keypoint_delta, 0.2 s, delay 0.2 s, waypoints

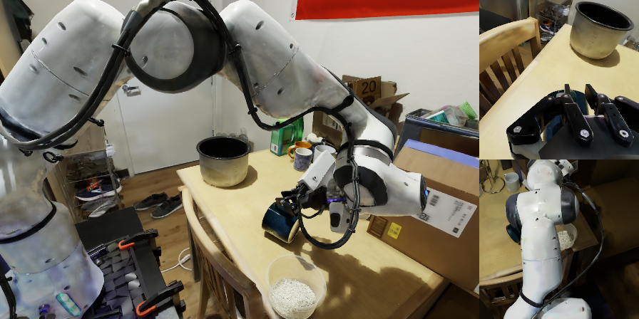R 144 425 559, -60 52 60, 61 -18 77, 30. Camera 573, 2 47 88, 100 -3 0

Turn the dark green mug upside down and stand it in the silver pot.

R524561495478451509474457503
